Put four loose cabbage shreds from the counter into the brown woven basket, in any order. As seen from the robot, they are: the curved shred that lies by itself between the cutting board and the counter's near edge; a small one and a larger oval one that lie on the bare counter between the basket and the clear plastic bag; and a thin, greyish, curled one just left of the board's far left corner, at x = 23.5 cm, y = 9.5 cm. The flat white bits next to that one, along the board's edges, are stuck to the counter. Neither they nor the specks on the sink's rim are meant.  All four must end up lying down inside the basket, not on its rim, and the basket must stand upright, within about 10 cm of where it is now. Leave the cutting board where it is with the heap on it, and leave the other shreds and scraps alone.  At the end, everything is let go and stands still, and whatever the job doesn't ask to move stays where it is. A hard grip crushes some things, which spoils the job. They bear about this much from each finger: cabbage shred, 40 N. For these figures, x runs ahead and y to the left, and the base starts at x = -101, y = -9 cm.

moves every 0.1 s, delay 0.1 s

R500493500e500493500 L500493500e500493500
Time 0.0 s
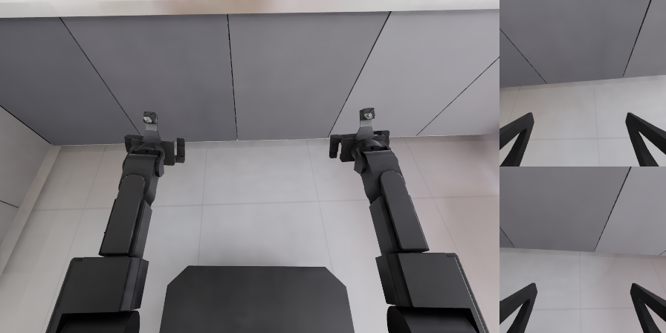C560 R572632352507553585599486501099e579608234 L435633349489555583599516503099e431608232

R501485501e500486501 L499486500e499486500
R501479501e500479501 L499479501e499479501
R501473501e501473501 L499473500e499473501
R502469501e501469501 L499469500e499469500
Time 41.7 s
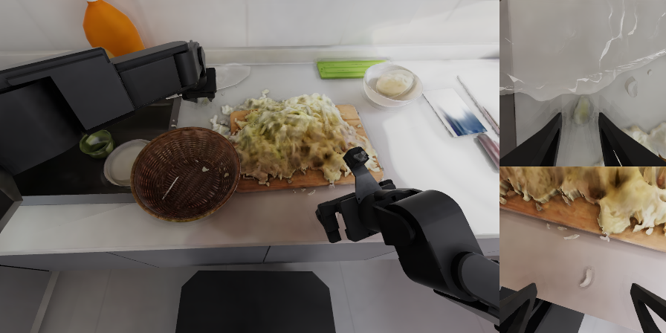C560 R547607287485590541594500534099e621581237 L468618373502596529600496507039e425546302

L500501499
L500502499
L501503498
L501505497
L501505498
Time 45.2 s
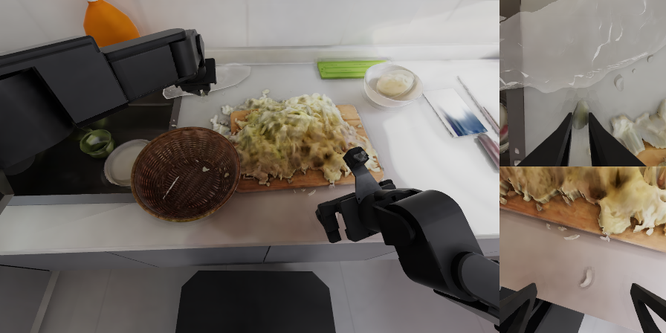C560 R547607287485590541594500534099e621581237 L469611373502595530600495507017e423543303

L500495502
L500496501
L499498501
hold
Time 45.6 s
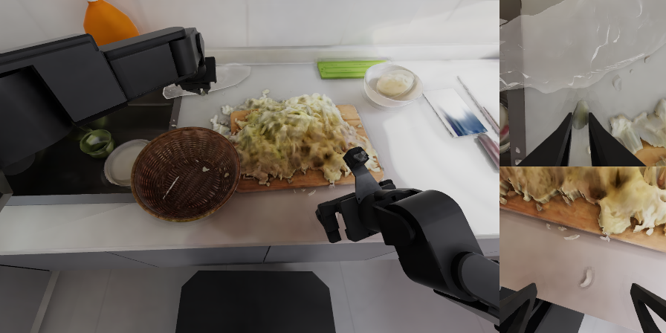C560 R547607287485590541594500534099e621581237 L469610373502595530600495507017e423543303

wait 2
L499496495500503500500
L499493490500506500500
L500485481502512500500
L503480474503517500500
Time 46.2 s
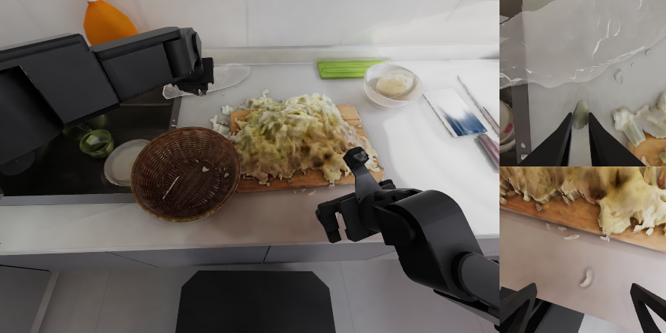C560 R547607287485590541594500534099e621581237 L468609370504595530600495502017e419541301

L504476469503520500500
L506476468503520500500
L506476468503520500500
L506477468503520500500
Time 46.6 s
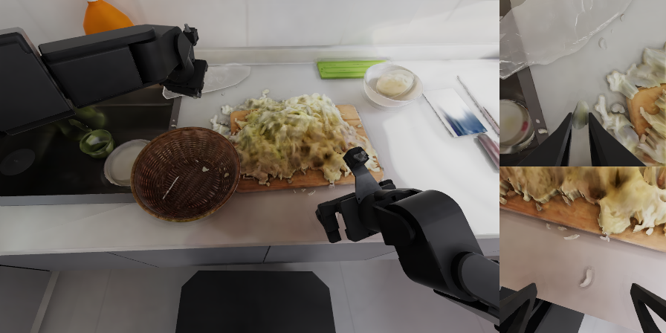C560 R547607287485590541594500534099e621581237 L468601359511594531597496476017e407536296

L504479467503519500500
L503481465503519499500
L503488462503519499500
L503494461502517500500
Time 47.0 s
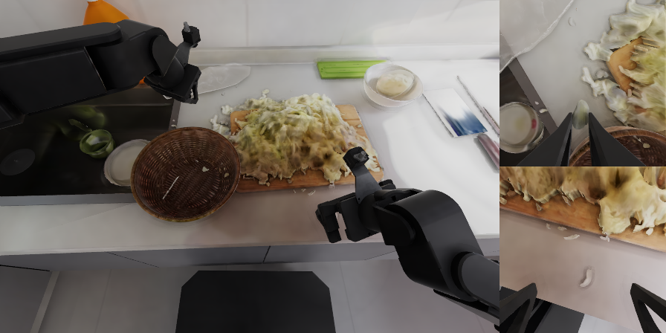C560 R547607287485590541594500534099e621581237 L468593346520593530587497452017e397531289

L503498471501512500500
L504501470502513499500
L503504466502515499500
L500506469500511499500
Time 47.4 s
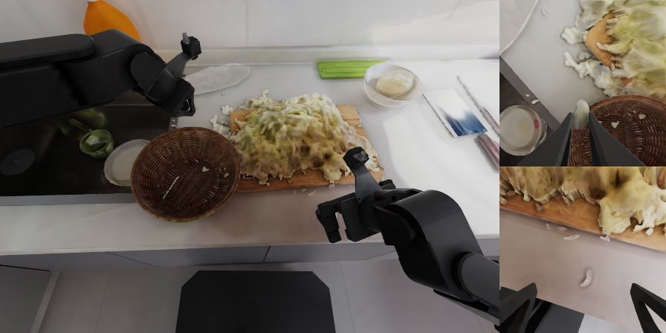C560 R547607287485590541594500534099e621581237 L469592335526592530576499435017e391529284

L501517472499511499500
L501527471500514499500
L498530471499511500500
L496530474498509500500
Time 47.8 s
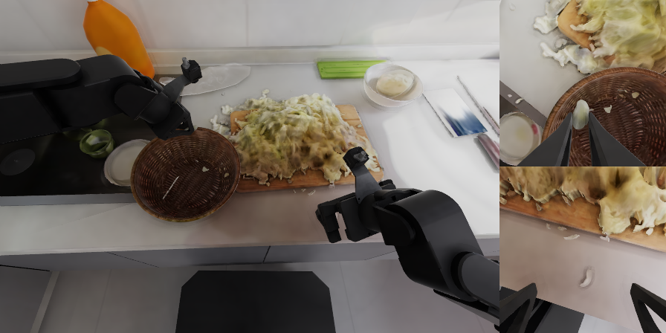C560 R547607287485590541594500534099e621581237 L468597326532591527564500423017e387530279

L500524479499509499500
L498524482499507500500
L497521485499506500500
L498518488499505500500
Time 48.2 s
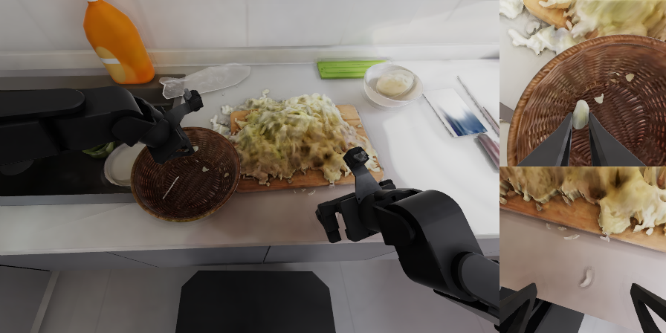C560 R547607287485590541594500534099e621581237 L469605318537590523553500415017e386532277

L496514493
L496513494499501501500
L497512494499502501500
L496513493498502500500
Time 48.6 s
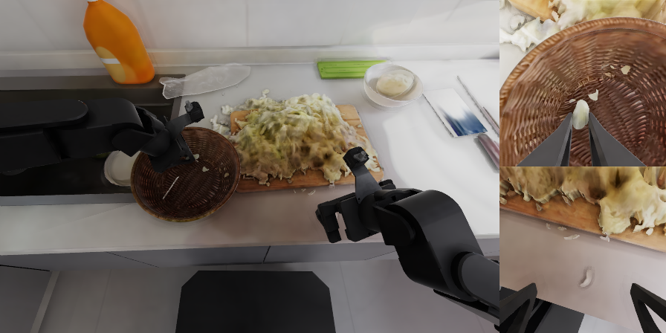C560 R547607287485590541594500534099e621581237 L468608316538590522549500413017e385533276

L496513494499502500500e499508495
L495513494
L497511495499501500500
L499505499500501500520
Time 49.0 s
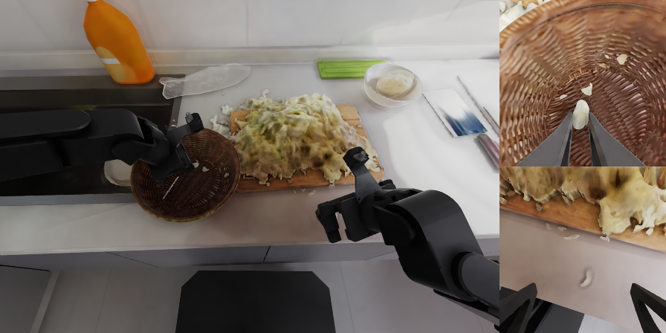C560 R547607287485590541594500534099e621581237 L468612313538590519546499411017e385535275

L498504501500499500520
L498504500500499500513
L498504500
L498504500
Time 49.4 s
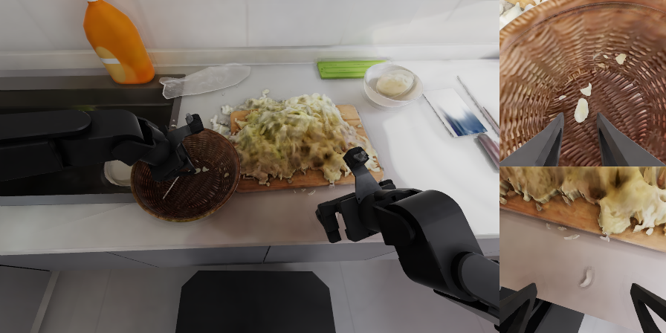C560 R547607287485590541594500534099e621581237 L468612313539590519545500411035e385535275

L498504499
L499502500
hold
hold
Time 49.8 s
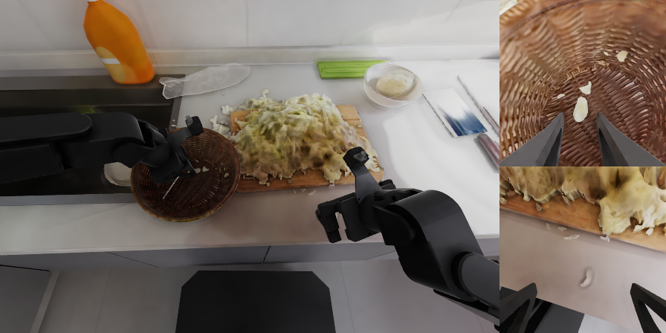C560 R547607287485590541594500534099e621581237 L467613313538590519545499411035e385536275

hold
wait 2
L503492505500503501500
L506484510499506502500
L514466523500511502500
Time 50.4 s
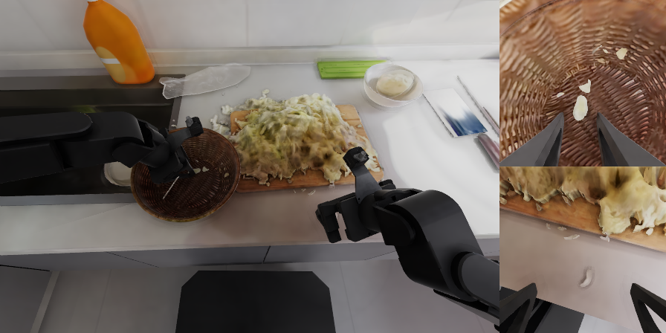C560 R547607287485590541594500534099e621581237 L467613312537591517543499410035e386535275

L522450535501515501500
L527449545502517501500
L525457547502517503500
L521475547502514503500
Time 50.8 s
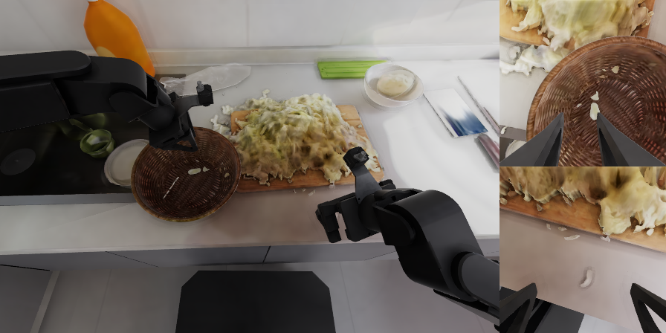C560 R547607287485590541594500534099e621581237 L472598323536593506522498402035e391528284

L518486545502511502500
L514495542500510503500
L510495530500506502500
L510503529501507502500
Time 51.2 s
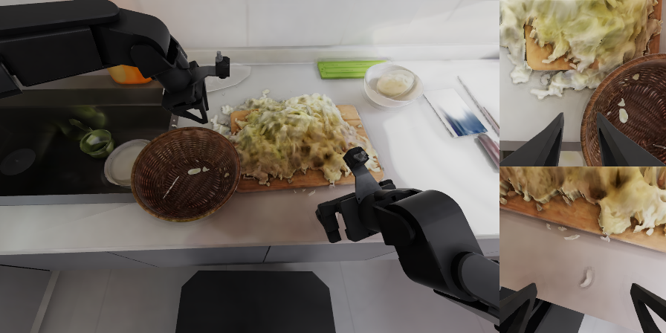C560 R547607287485590541594500534099e621581237 L478594337533594501505500400035e403524295

L509512527500513503500
L511513531501510505500
L509517526501510504500
L504523521501512503500
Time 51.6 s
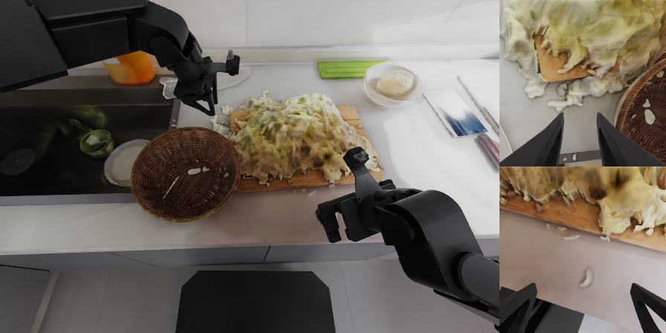C560 R547607287485590541594500534099e621581237 L480599346530595496489499401035e414525302

L505525519500509503500
L507517509499505502500
L510513505500503500500
L510512505501504500500
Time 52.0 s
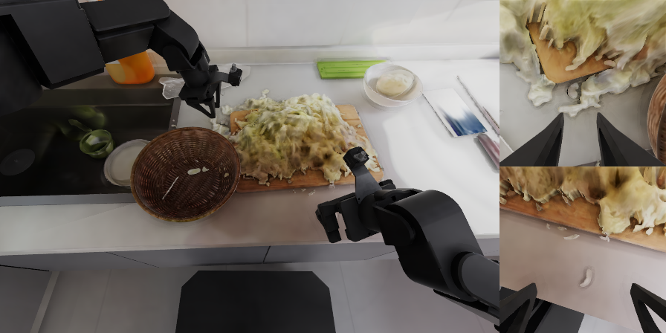C560 R547607287485590541594500534099e621581237 L479608352525597494478500402035e424529307

L512514501499503500500
L514513499499504500500
L511509501500504500500
L510506501
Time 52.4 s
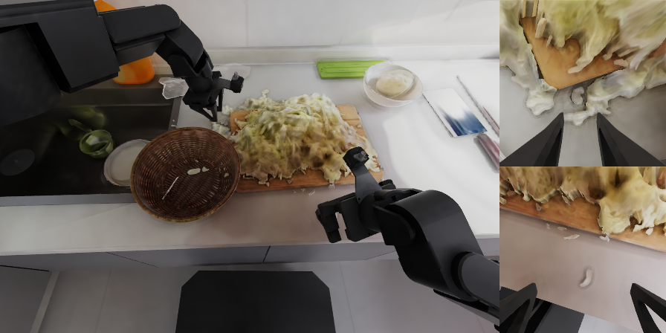C560 R547607287485590541594500534099e621581237 L480614353525597494475500403035e428531308

L510505499
L511506498
L511507497
L512507498
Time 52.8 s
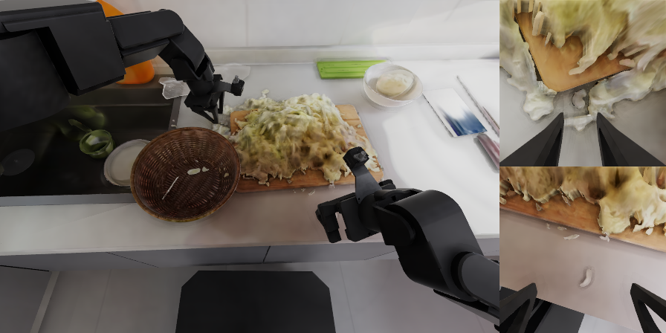C560 R547607287485590541594500534099e621581237 L480616353525597493474500403035e430532308

L510504498
L509501498
L508500498
L508499498
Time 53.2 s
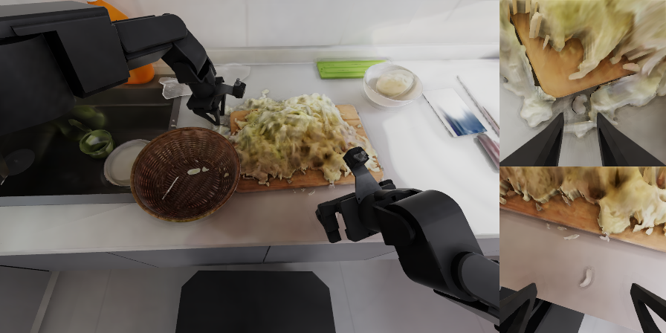C560 R547607287485590541594500534099e621581237 L481618353525597493474500403035e431533308

L508500498
L509500498
L508499498
L504499499
hold
